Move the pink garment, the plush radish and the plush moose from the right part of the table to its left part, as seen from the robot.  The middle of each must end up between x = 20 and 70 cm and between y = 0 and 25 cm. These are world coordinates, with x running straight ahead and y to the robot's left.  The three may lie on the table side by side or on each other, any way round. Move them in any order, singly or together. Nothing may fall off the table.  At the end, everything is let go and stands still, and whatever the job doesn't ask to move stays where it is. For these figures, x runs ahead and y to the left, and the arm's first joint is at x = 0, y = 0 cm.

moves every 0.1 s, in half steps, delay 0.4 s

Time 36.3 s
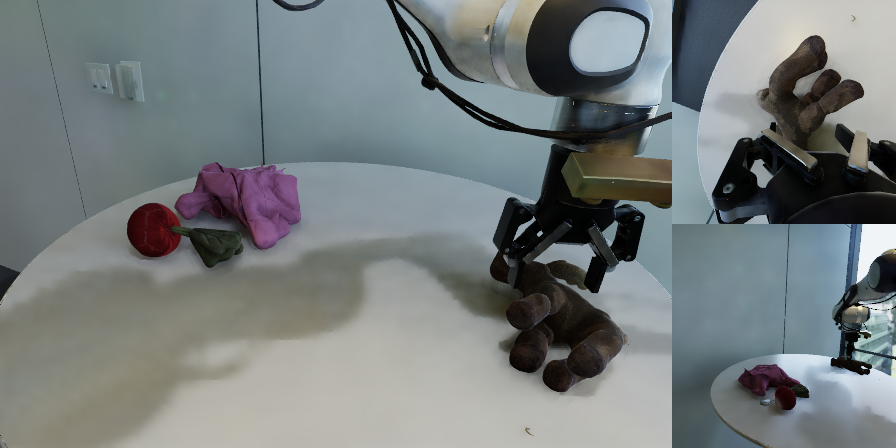C526 R566577360498600498400498503087e459475323

R508514506505500496500
R508512506505498496500
R509512505505498496500
R509512505505498496500
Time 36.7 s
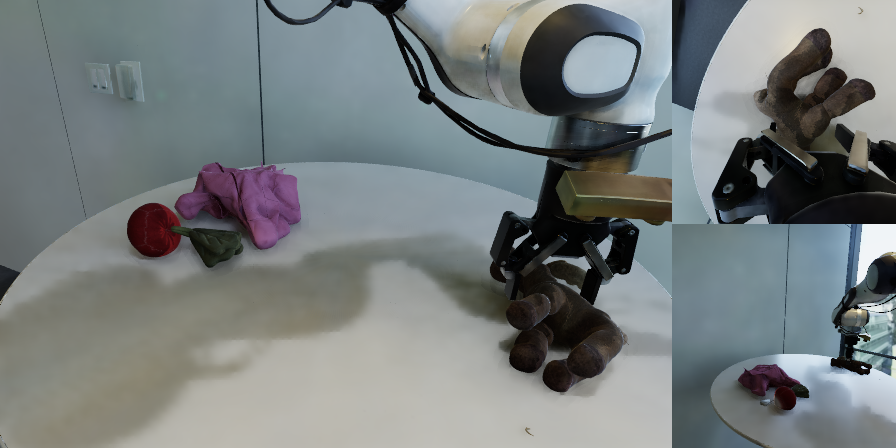C526 R566581360498600498400498504087e460476324

R507510504
R506506501
R504502500
hold
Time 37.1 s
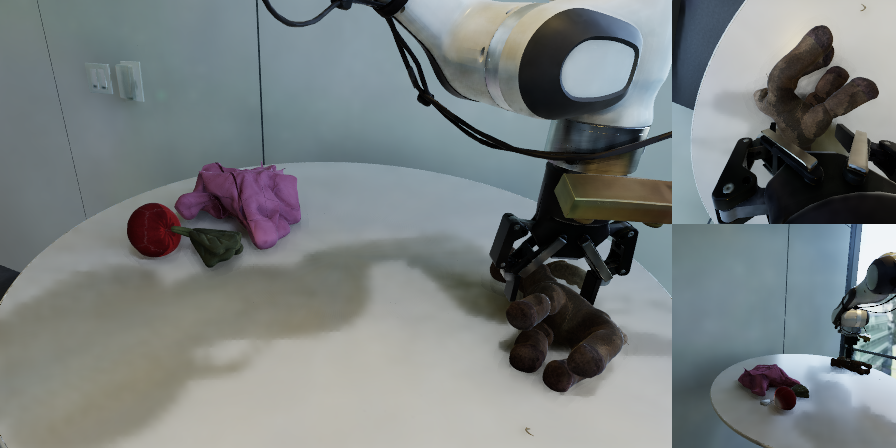C526 R566581361499600499400499504087e460476324

hold
hold
hold
R500500500500500500460
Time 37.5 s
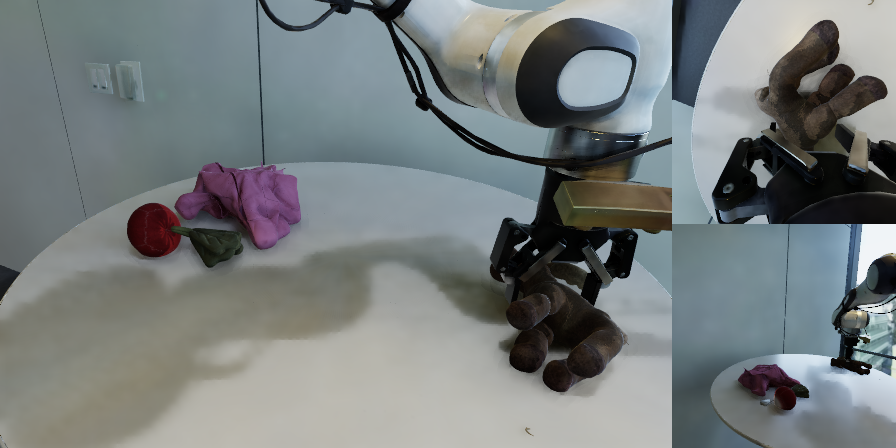C526 R567583361500600500400500504087e460476324

R500500500500500500460
R500500500500500500460
R498500499500500500460
R498500499500500500460
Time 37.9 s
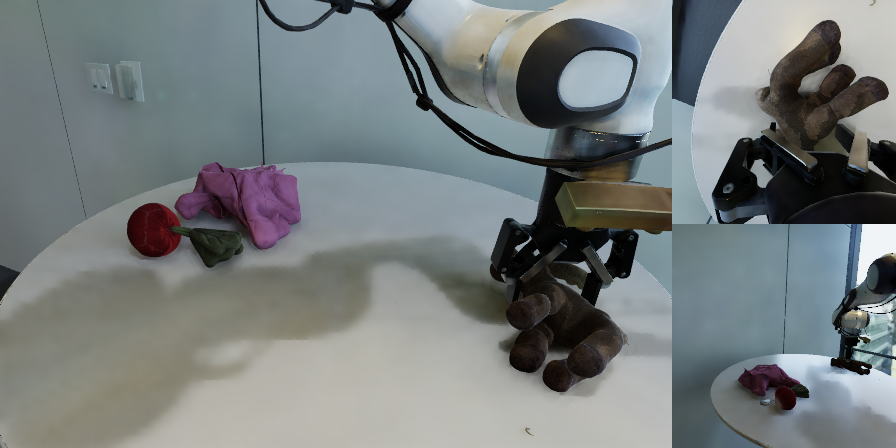C526 R567583361500600500400500503087e460476324

R498500499500500500460
R498500499500500500460
hold
hold
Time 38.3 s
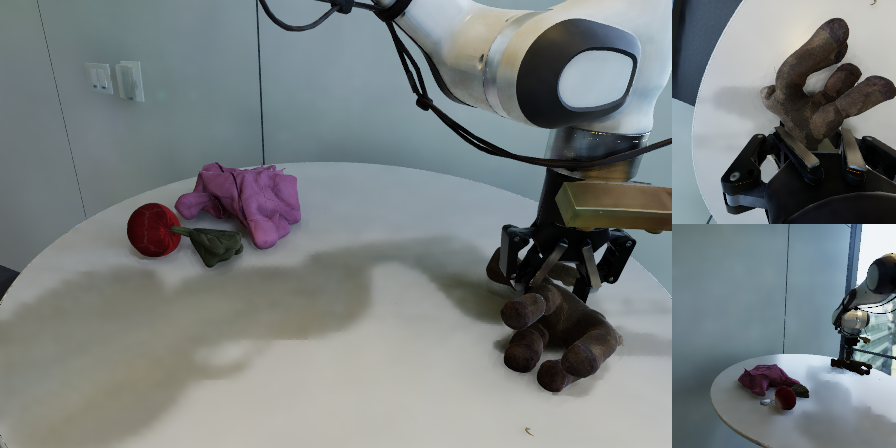C526 R567582361500600500400500503064e460476324

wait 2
R498486499
R498472499
R496442500
R492416498
R476392499497500501460
R459378497496502503460
R450392496495502502460
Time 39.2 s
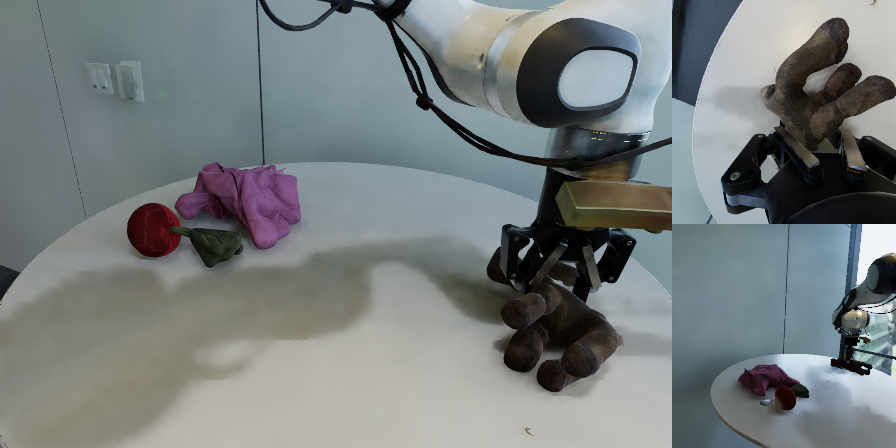C526 R567582361500600501400500503063e460476323

R445412498495504502490
R455444495495504502490
R465470493494504503490
R476488490494504503490
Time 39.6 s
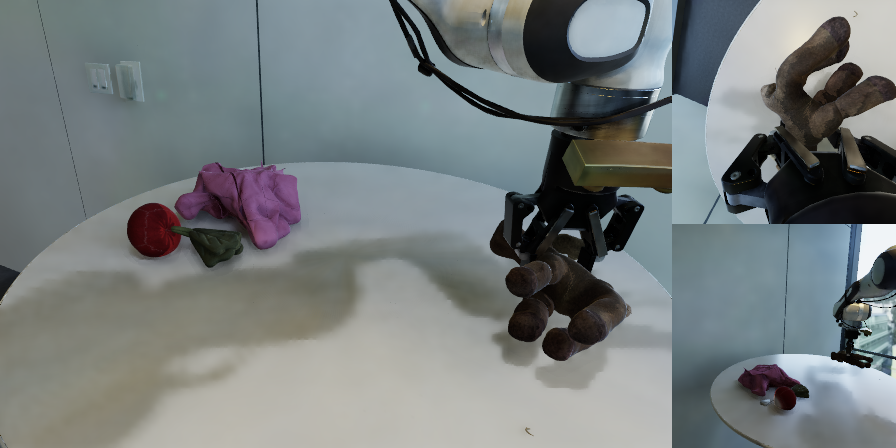C526 R566570362501600502400501502062e456473320

R481494488494506503490
R485492490492506503490
R487490491493506501490
R488488494495504502490
